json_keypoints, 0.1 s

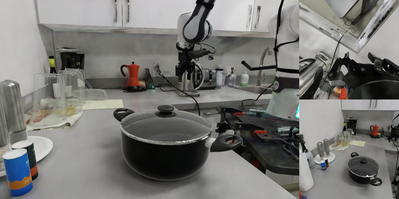R 358 -319 155, -5 -18 -98, 64 75 -17, 75. Camera 427 687 282, 13 -96 -23, -99 -13 0
{"arm": {"points": [364.3, -297.8, 272.8, 328.0, -354.7, 162.8, 388.7, -283.3, 147.0]}}

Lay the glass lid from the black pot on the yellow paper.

{"arm": {"points": [361.2, -288.8, 275.5, 324.6, -343.6, 164.7, 384.0, -272.1, 149.7]}}
